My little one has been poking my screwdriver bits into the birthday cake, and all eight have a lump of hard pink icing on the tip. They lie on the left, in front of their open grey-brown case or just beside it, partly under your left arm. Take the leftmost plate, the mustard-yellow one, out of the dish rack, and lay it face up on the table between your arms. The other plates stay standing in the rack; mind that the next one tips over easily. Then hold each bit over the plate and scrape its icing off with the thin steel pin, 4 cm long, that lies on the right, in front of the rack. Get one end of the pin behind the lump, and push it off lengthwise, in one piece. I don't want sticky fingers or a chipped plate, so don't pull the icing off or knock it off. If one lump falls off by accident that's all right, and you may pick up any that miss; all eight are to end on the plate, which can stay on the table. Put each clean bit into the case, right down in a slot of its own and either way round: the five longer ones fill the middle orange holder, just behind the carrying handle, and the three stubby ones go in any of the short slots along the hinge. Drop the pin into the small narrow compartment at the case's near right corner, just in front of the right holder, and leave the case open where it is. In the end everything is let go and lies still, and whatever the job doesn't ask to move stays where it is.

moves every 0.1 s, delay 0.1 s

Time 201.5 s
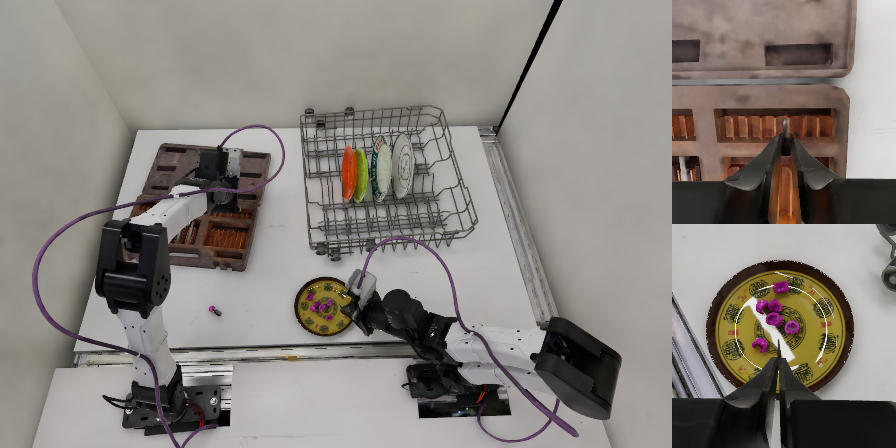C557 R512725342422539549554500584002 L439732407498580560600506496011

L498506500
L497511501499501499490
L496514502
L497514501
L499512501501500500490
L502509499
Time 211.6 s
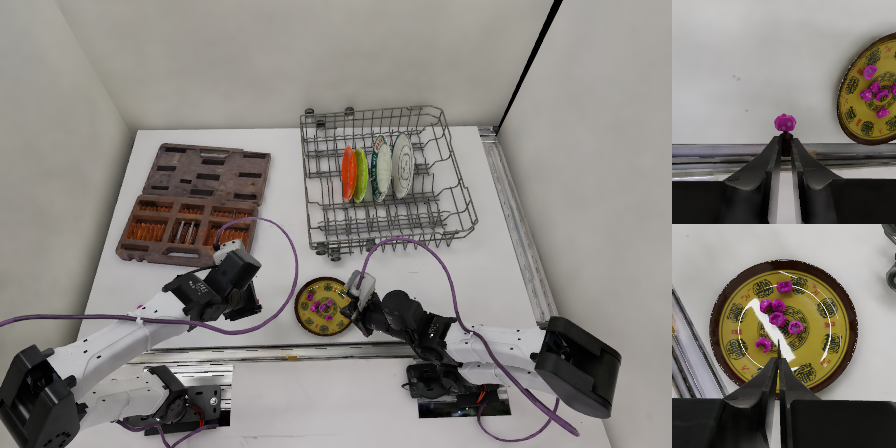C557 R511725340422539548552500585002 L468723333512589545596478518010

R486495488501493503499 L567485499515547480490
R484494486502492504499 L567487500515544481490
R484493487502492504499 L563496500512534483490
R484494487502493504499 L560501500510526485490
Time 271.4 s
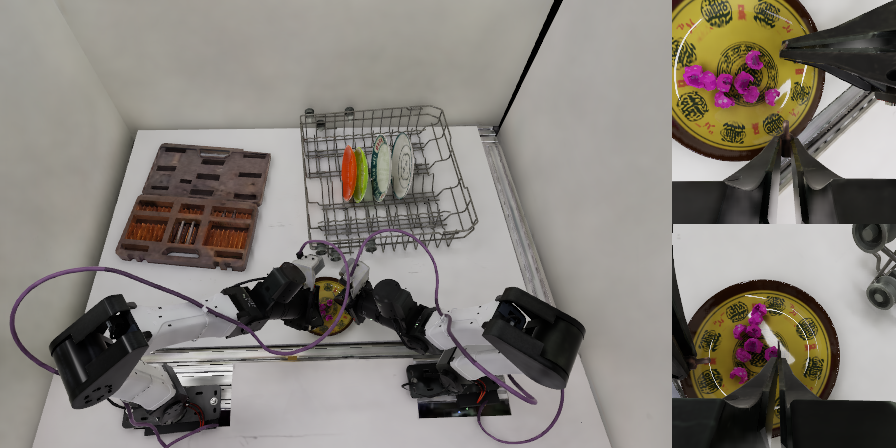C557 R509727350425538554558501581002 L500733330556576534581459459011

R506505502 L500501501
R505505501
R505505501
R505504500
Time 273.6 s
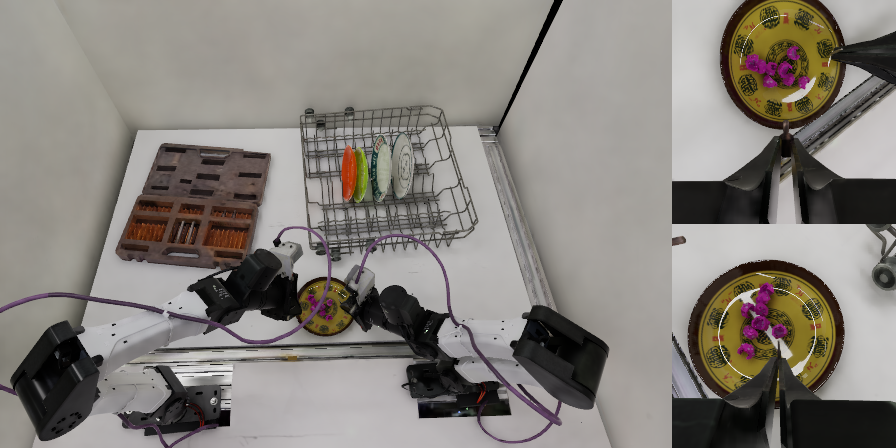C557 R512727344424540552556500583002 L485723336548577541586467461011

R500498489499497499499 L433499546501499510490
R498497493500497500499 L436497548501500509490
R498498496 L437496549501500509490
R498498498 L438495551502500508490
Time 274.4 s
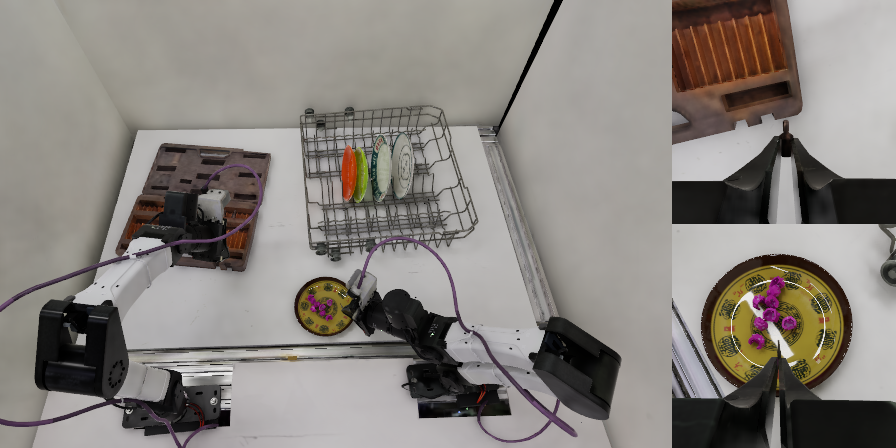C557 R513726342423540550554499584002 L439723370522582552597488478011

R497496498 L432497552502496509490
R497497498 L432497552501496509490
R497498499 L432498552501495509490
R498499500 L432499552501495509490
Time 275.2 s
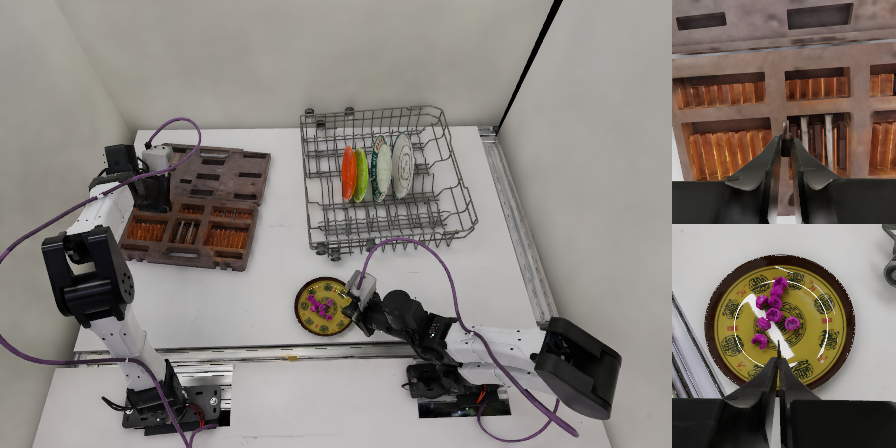C557 R513726341423540549553499585002 L397725404501581559599505491011

R498497501 L475516523
R498496501 L481513520502502498490
R498496501 L489507515502501498490
R498496501 L494503512501500497490
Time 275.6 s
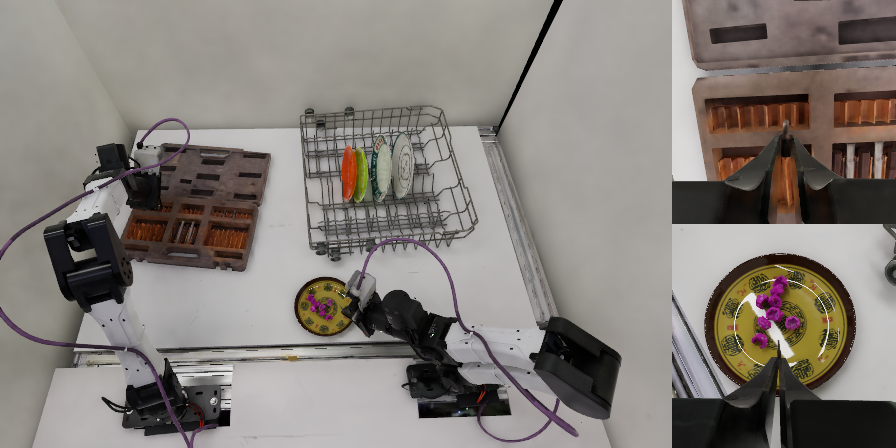C557 R513726341423540549553499585002 L389732409499581558599507492011

R498497501 L498499509501500497490
R499497501 L500497508502501497490
R499498501 L501498506501501497490
L501499505501500497490
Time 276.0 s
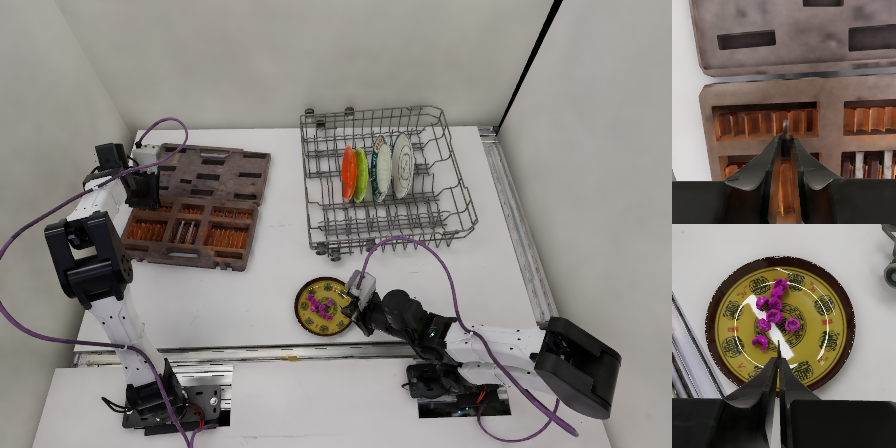C557 R512726341423540549553499585002 L388733410499581558599507492011

L501498505501500497490
L501498505501501497490
L501498504
L501499502
hold
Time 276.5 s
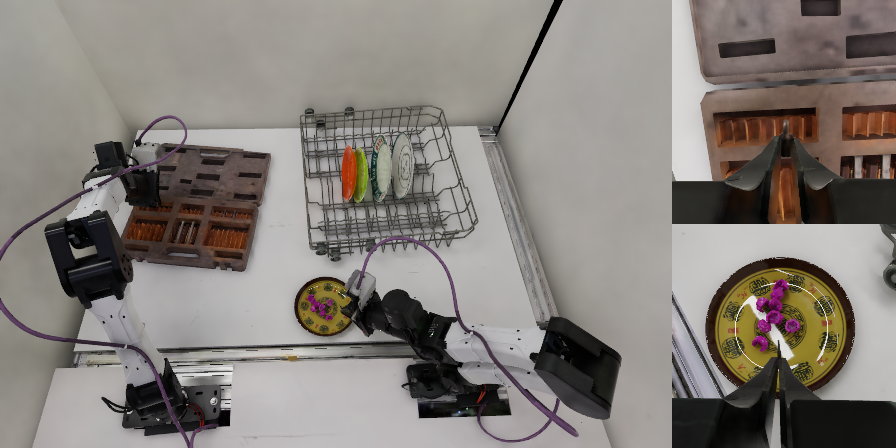C557 R512725341422540549553499585002 L388732412501580560599506491011

L501501498
L500501498
L500501499
hold
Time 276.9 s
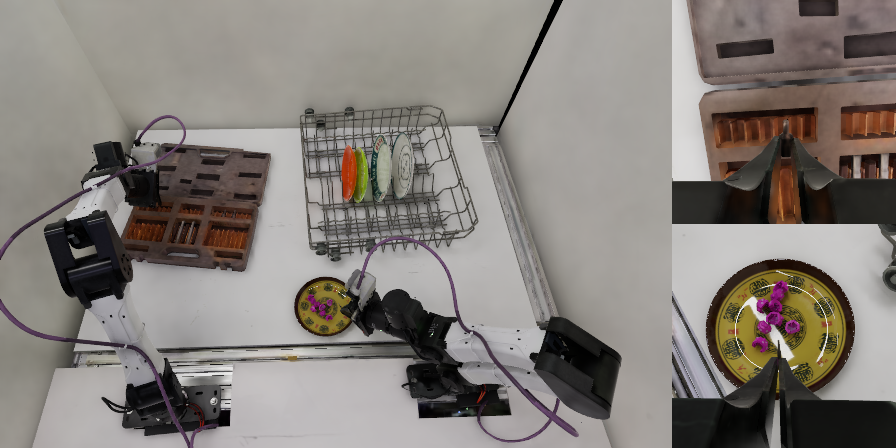C557 R512725341422539549553499585002 L388733412502580559599504491011

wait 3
L497505501
L495508502501499501490
L494510502
L495510503
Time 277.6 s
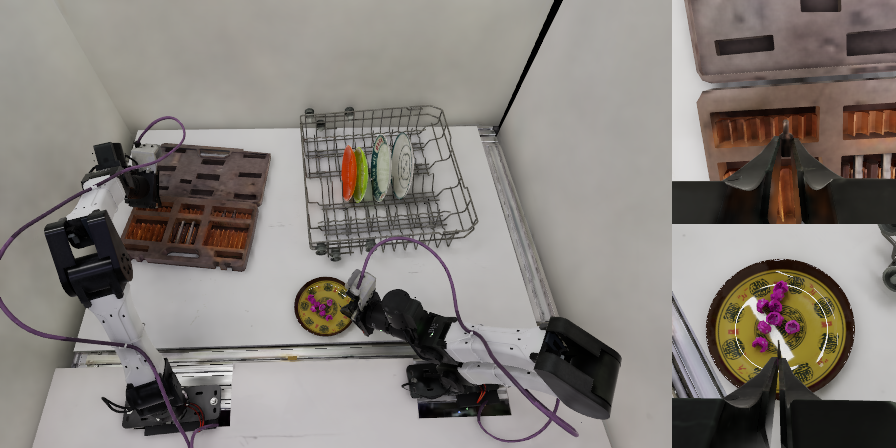C557 R512725341422539549553499585002 L387734411502581558600504491011

L498510503
L500510502
L500511500
L501513498
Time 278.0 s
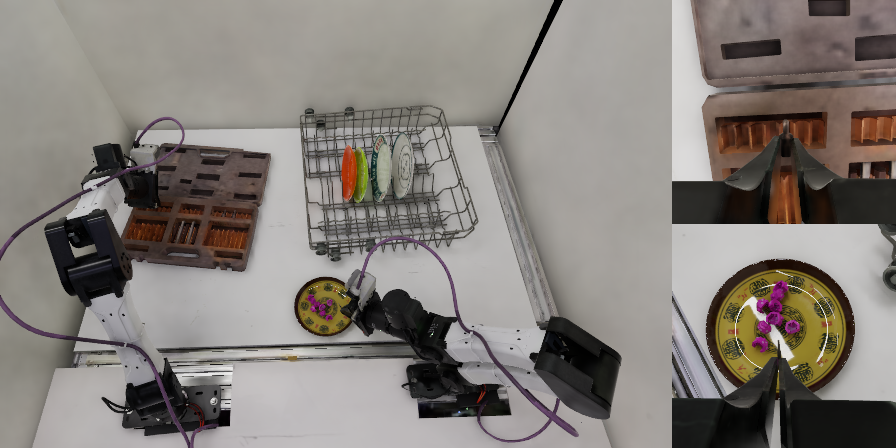C557 R512725341422539549553499585002 L386735413501580560600505492011

L501514496
L501514495
L502513495
L502512495
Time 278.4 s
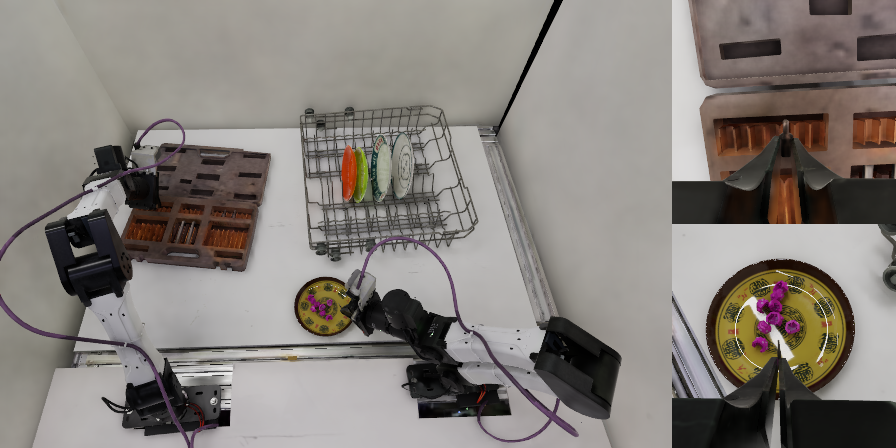C557 R512725341422539549553499585002 L386736413501580560600505492011

L501510496
L501508496
L501507497
L501507497
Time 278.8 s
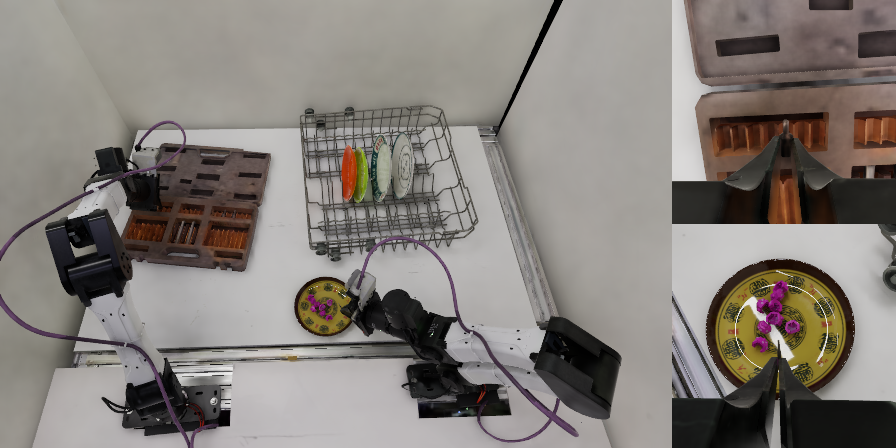C557 R512725341422539549553499585002 L387737412501580560600505492011

L501507497
L501505497
hold
hold
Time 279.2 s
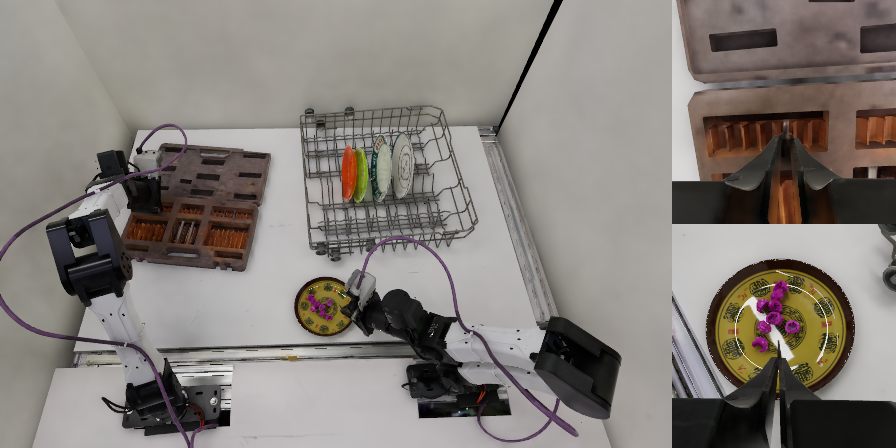C557 R512725341422539549553499585002 L387739411501580560600504492011

hold
hold
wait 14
R503499501501502496499 L500499499499500500514
R506497503501504491499 L500499499499500500505
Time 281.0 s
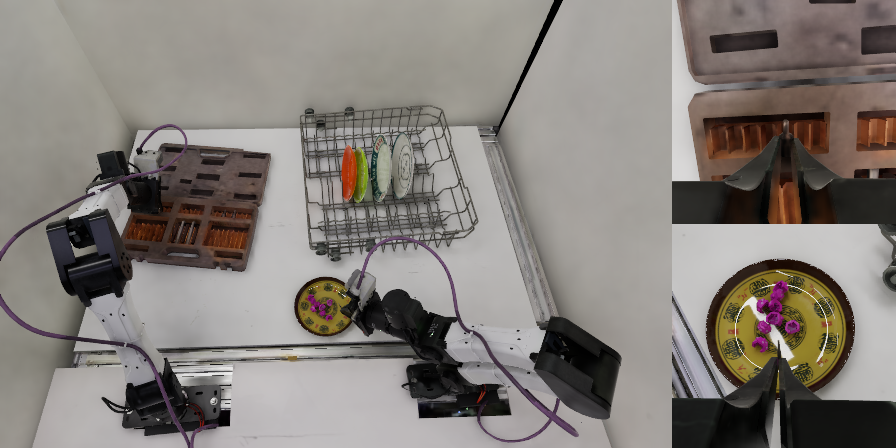C557 R512725341422539549553499585002 L387739412501580560600505492011

R499480508504505488499
R493466512507506486499
R475463520509507487499 L502491499498501498500
R462469527511509487499 L503482498498503498500
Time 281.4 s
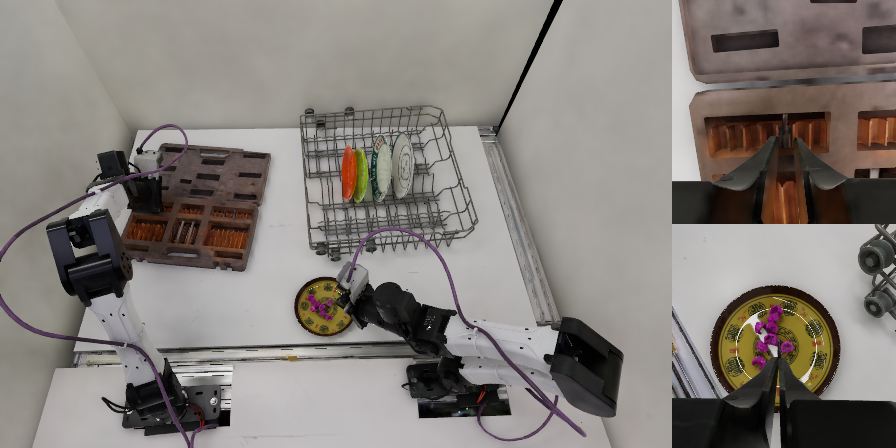C557 R506711345425538554555491583002 L387739411501580560600505492016

R452495533510510482499 L508462500504508497500
R447514536509510477499 L512445504511514496500
R445515538510510477499 L522434492524525494510
R441505540512509480499 L529429479535535491510
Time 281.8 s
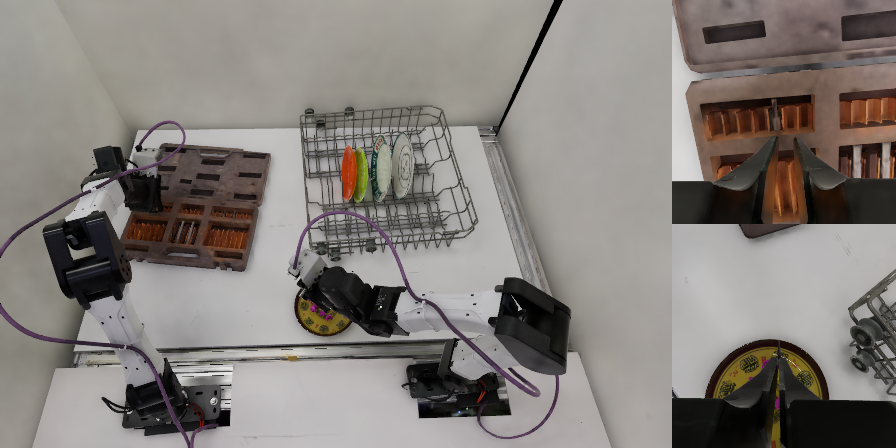C557 R486713355438548562557473578002 L389730409508579560599502484018

R440502539512509481499 L534439459539539488515
R441504538512509480499 L535447454540541487509
R445509536510508480499 L531459461535536488511
R448513534509508481499 L530469466529532489506
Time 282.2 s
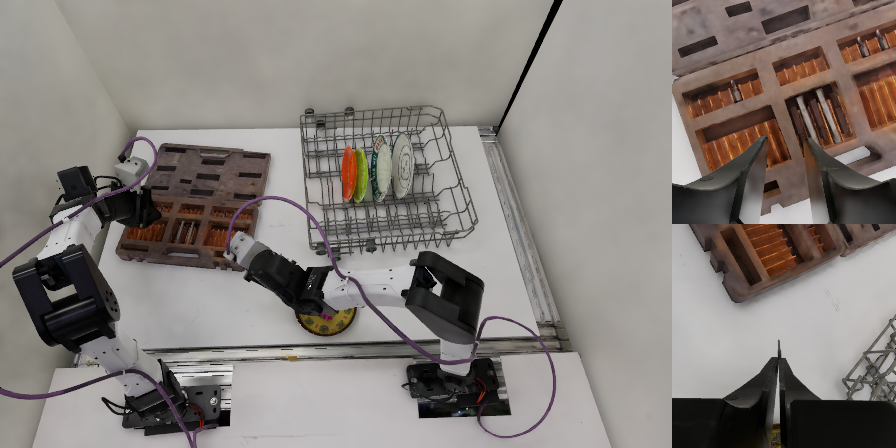C557 R463712366447548570557459571002 L395718394533560573592498460033

R458519530507506485499 L522478481522523492506
R465525525505505488499 L515485490516515494500
R475529517502503492499 L510490498511510496500
R477528513500502496499 L507493501508507497500
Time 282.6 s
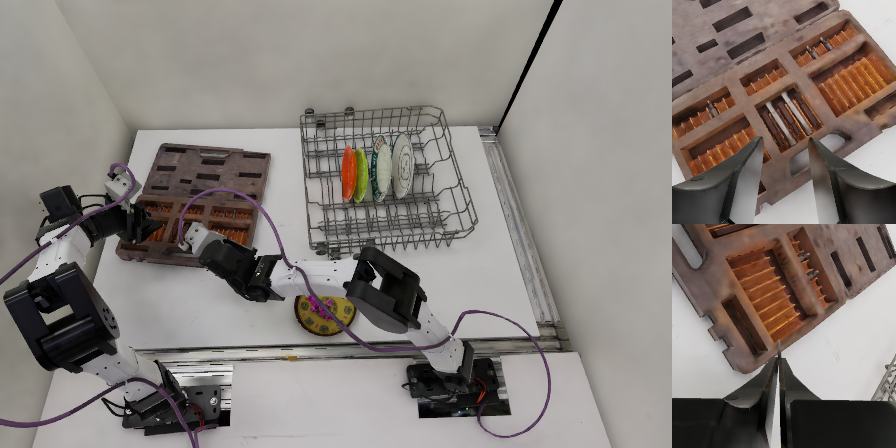C557 R443718377454547575556449566002 L400713388550545574583500444039

R486525509500502497499 L504493503507506498500
R491522507500502497499 L504494503506505498500
R497516504500502497499 L503495503505504497500
R499510503500502498499 L503495503505504497500
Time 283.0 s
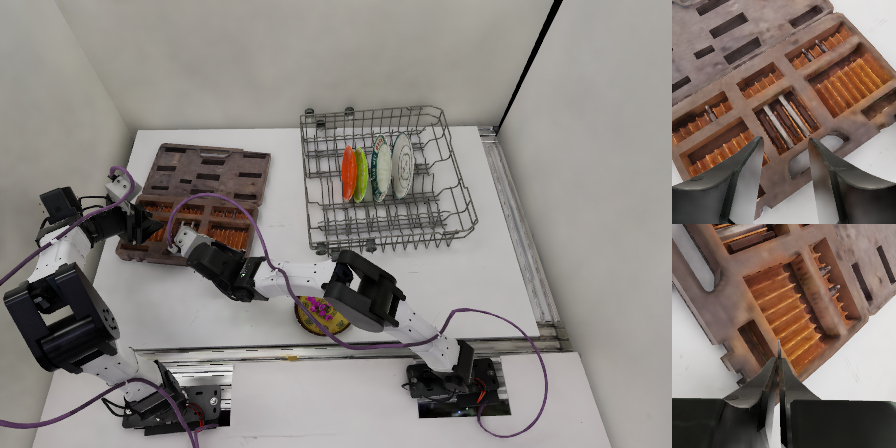C557 R438724379454548575555449566002 L401712388551544574582502443039

R502505502 L503495503504503497500
R503502502 L502497503504503498500
R504502502 L501499503503502499500
R504503501 L499501502
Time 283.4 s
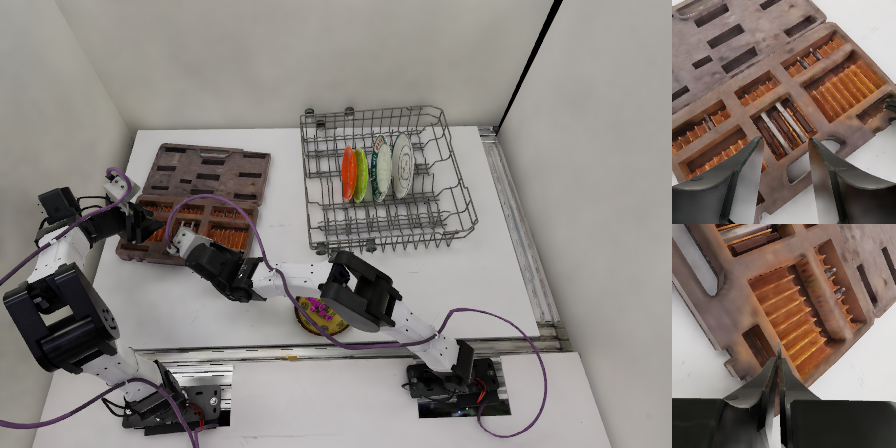C557 R437725379454548575555449566002 L402711388554540574580502441039

R505503501500502498499 L498503502
R505503501500502498499 L499504501
R505503501500502498499 L499504501
R504503501 L500504500
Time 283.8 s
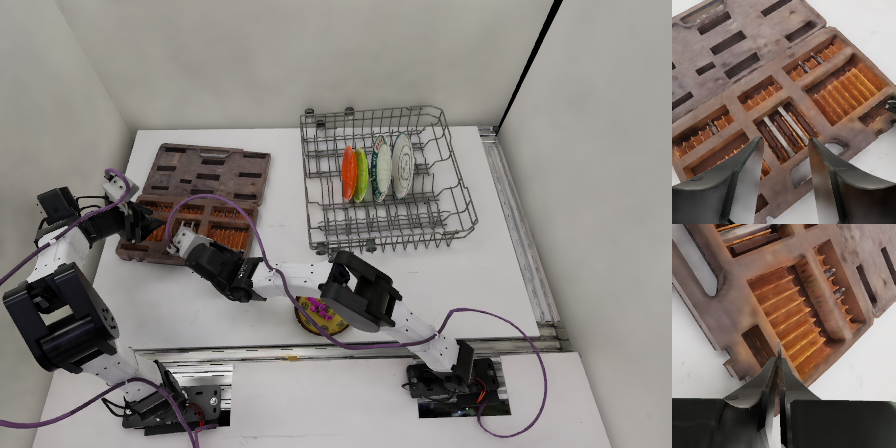C557 R437725379455548575555449566002 L402710389555538574580503440039

R503503500 L500503500
R502503500
R502502500
hold
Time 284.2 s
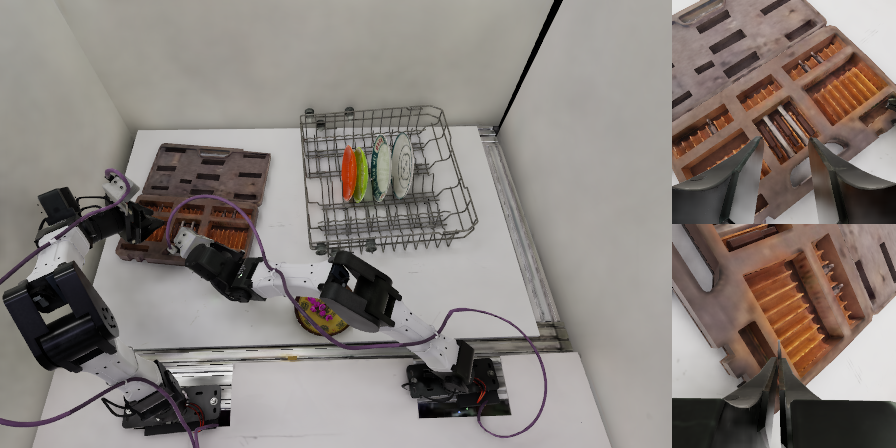C557 R438726380456548576555447565002 L402711389555539574580503440039

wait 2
R504502500497499498499
R507505501494498497499
R508505501493497496499
R504505501495497499499
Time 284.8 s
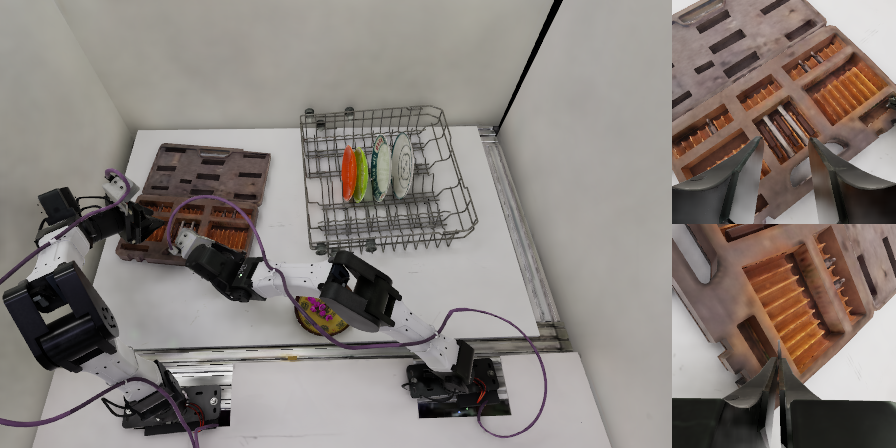C557 R440728380458552575553447566002 L402711389555539574580502440039

R499503500497498501499
R495503498499498503499
R494504498499498504499
R495505498499498503499
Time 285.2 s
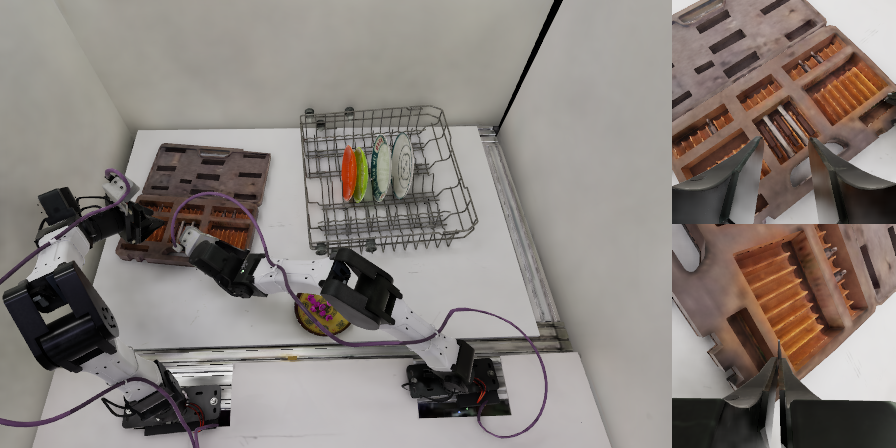C557 R441729381459553574553447567002 L402711389555539574580502440039

R495507498499498503499
R497508497498498502499
R498508497
R498508496
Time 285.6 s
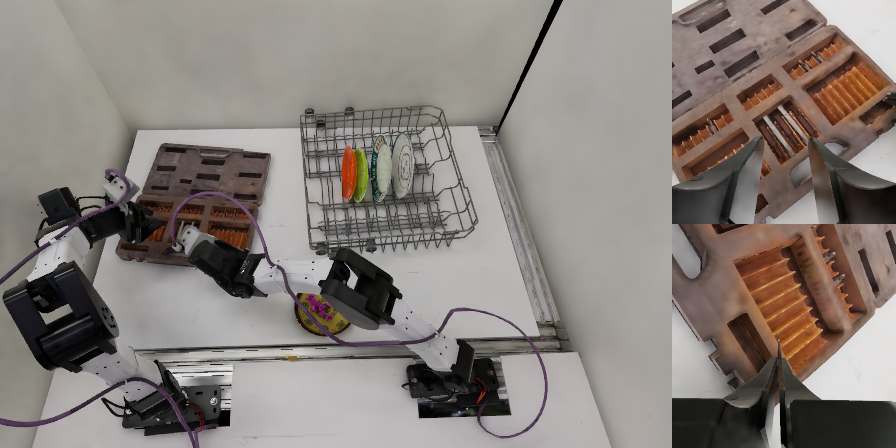C557 R440728381458552575554448566002 L401711389554539574580503440039

R498508496
R498508496
R499507497
R499505497
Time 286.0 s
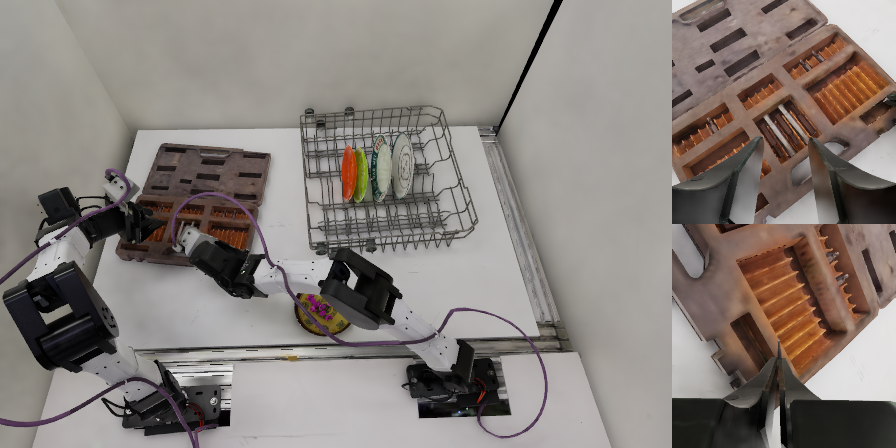C557 R440729381458552574553449567002 L401711389554539574580503440039

R499502498
hold
hold
hold
